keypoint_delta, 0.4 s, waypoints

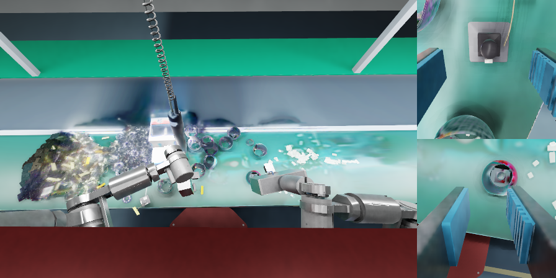R 200 651 205, -7 93 37, 98 0 20, 27. L -85 779 218, 6 100 -4, 22 -5 -97, 58. Base. Head 0 60. Camera 834, 0 87 50, 100 0 0

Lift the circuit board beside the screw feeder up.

R500500500500500500500500500 L504514498495502524505499485 B500500500 E500500
